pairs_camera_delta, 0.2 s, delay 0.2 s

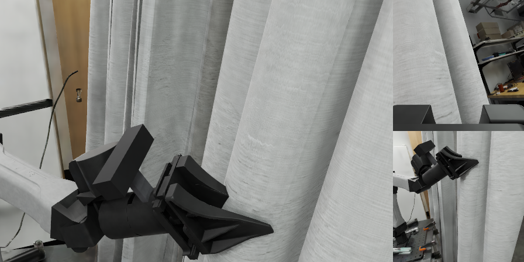R 75 103 407, 85 -23 -48, -25 63 -74, 15. Camera 708, 0 -92 -38

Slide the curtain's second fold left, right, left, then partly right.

position x=+3 y=-5 z=+24 rotation rx=-0.9 ry=-4.3 rz=-1.1 grip=-15
